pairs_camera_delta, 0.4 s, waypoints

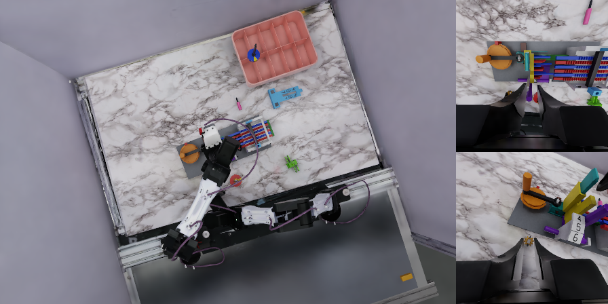R -90 126 1409, -55 -76 34, 77 -62 -15, 22. L -43 4 1320, -18 -42 89, 92 -38 1, 22. Camera 1462, 0 -5 -100

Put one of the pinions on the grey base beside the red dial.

R: position x=+15 y=+10 z=-2 rotation rx=+10.2 ry=+29.9 rz=-23.9 grip=-22 | L: position x=+0 y=+1 z=-1 rotation rx=-0.3 ry=+0.6 rz=+0.4 grip=+1
